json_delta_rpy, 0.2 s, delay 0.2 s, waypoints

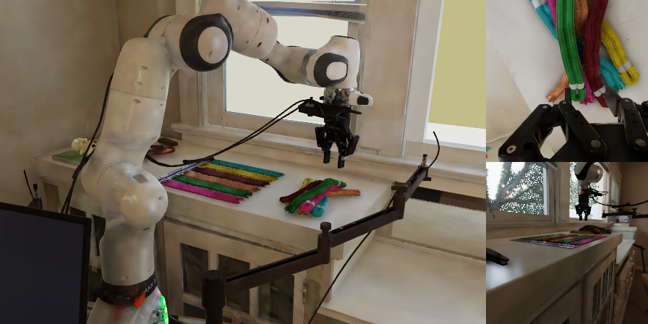R 495 -395 96, -1 1 -100, 58 81 0, 49. Camera -790 -459 513, 92 24 -32, 25 -97 1

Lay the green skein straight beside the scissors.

{"arm": {"position": {"x": 25.4, "y": -19.0, "z": -4.6}, "rotation": {"roll": -0.9, "pitch": -0.3, "yaw": 2.6}}}
